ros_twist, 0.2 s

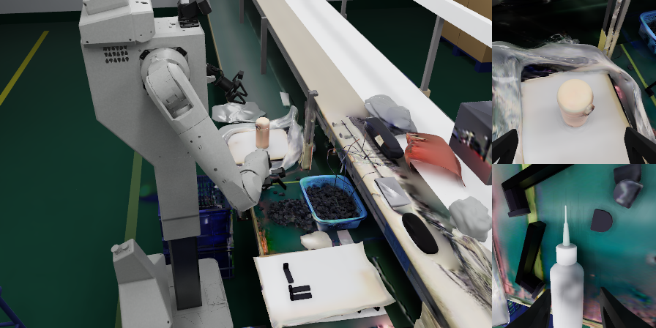R 400 101 44, 15 33 -93, -10 -93 -35, 41. L 397 465 315, 76 -27 -60, -34 -94 -1, 89. Base. Head -5 64. Camera -67 -1538 1329, 19 80 -56, 97 -23 0

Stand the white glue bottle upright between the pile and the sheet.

right_twist: {linear: {x: 0.028, y: 0.063, z: -0.071}, angular: {x: -0.06, y: 0.19, z: 0.08}}
right_gripper: {position: 0.043}
left_twist: {linear: {x: 0.000, y: 0.000, z: 0.000}, angular: {x: 0.00, y: 0.00, z: 0.00}}
left_gripper: {position: 0.090}
cmd_vel: {linear: {x: 0.000, y: 0.000}, angular: {z: 0.00}}
head: {pan: 0.00, tilt: 0.00}
